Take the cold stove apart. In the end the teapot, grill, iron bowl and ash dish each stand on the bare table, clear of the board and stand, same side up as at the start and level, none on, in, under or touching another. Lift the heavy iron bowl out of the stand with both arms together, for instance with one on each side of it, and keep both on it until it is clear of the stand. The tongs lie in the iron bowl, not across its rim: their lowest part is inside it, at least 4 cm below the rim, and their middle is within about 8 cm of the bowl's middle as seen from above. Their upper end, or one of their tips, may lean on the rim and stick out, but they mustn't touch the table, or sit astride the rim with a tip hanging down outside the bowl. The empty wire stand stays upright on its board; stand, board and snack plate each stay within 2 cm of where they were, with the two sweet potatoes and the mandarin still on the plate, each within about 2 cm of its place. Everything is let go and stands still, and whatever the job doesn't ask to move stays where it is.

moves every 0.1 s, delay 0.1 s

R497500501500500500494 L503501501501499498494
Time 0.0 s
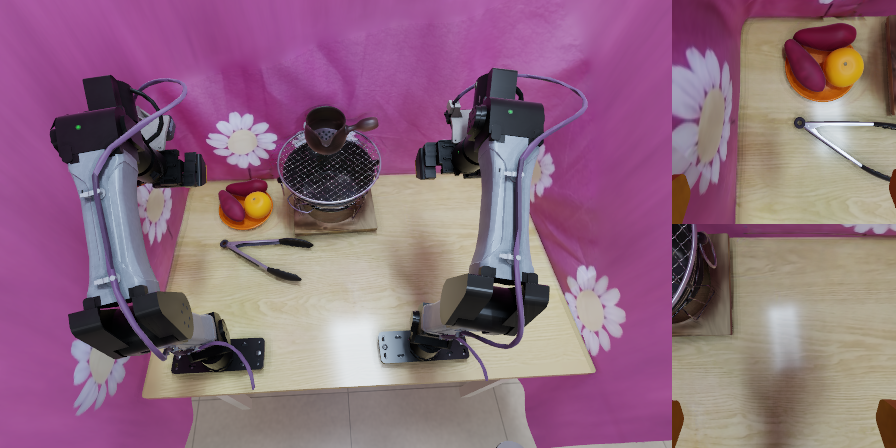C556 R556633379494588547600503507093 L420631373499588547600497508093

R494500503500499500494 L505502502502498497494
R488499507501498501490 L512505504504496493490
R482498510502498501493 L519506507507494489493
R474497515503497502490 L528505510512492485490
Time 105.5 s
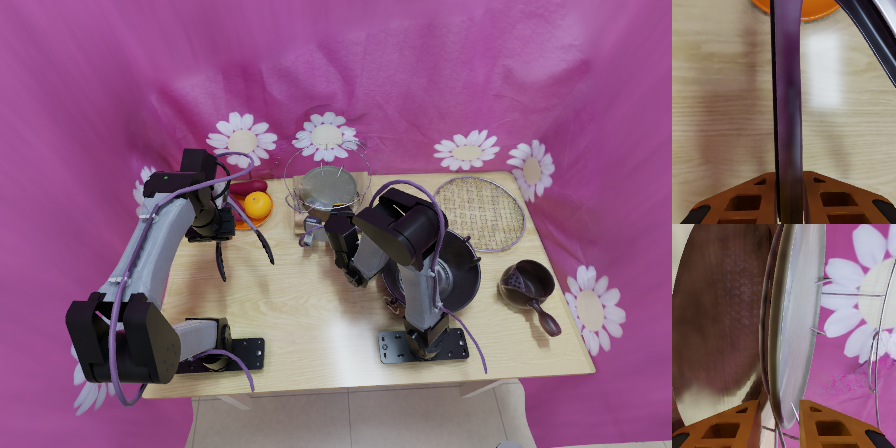C556 R504697399490530595495405530015 L436670364502597524599496511007

R500501500499500500492
hold
hold
hold
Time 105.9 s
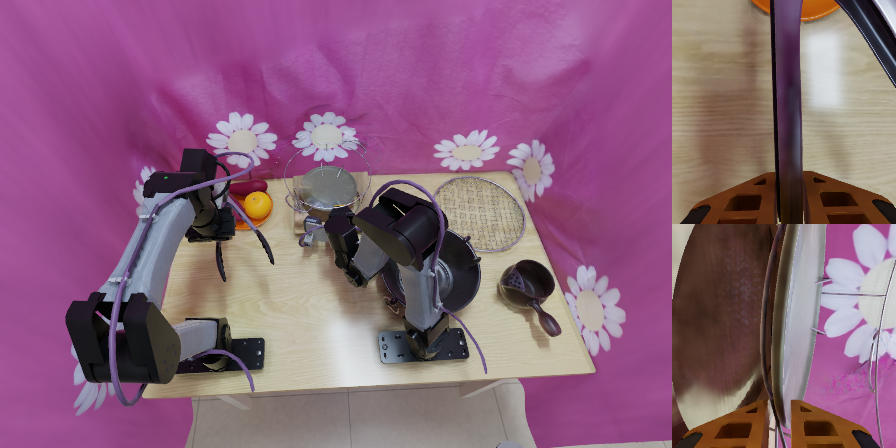C556 R504697399490530595495405530006 L436670364502597524599496511007

hold
R500501500500500500508
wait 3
R500500499
R500500498
R500500495
R501500493
R501500492
R501499490
R501498490
R501498491
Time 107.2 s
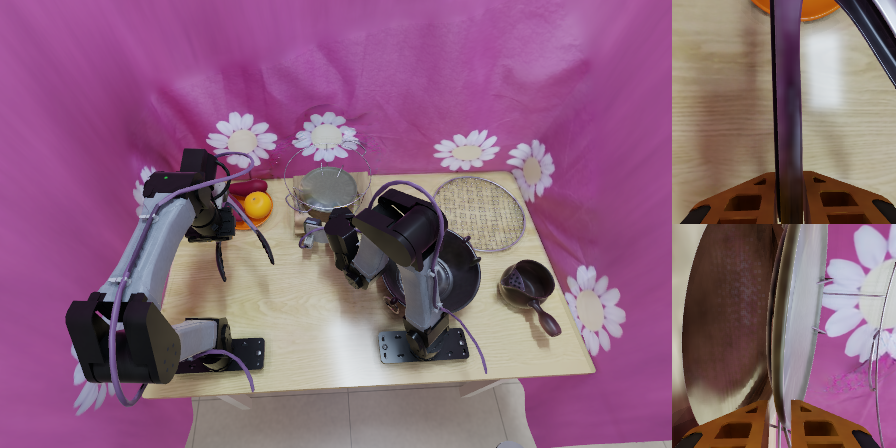C556 R504697398490530595495405530006 L436670364502597524599496511007

R502498493
R502498495
R502498496
R502498496
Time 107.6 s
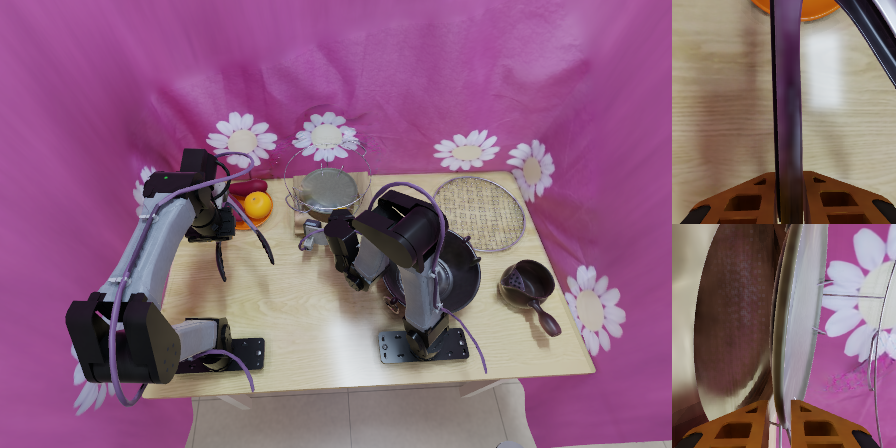C556 R504697396489530595494405530006 L436670364502597524599496511007

R502498496
R502498497
R501499499
hold
hold
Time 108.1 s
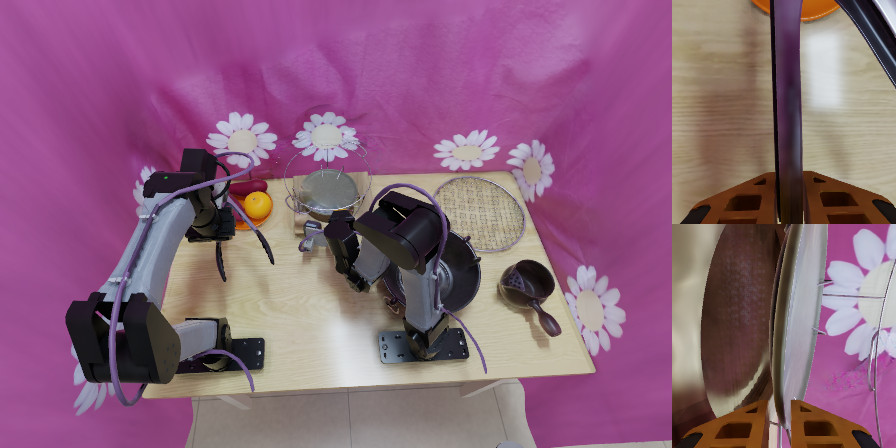C556 R504697395489531595495405530006 L436670364502597524599496511007

hold
hold
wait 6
R501499501500501500514
R501499501500501500511
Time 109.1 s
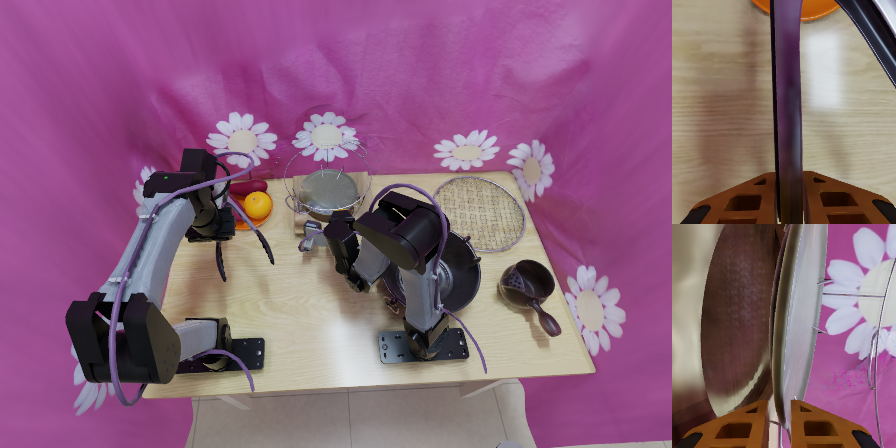C556 R504697395490531595495405530009 L436670364502597524599496511007

R500499501500500500506
R498498501
R497497501
R497497500
R497498501
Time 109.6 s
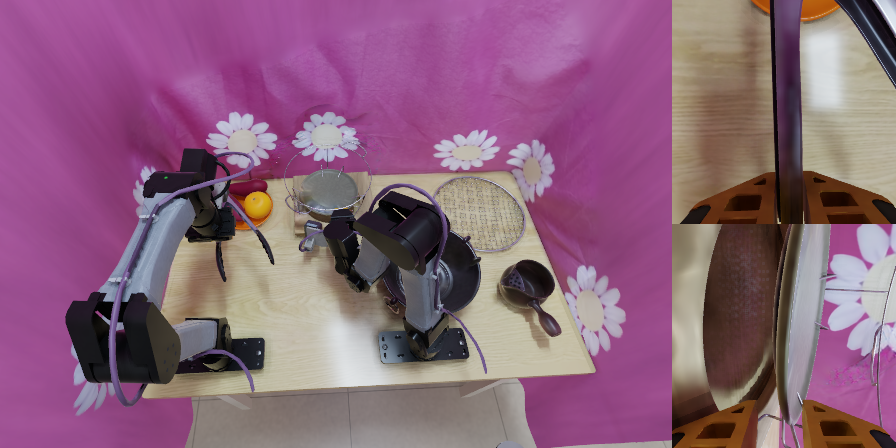C556 R505697395491531595495405531018 L436670364502597524599496511007

R497499502
R497500504
R496500506
R495500506
R495501506
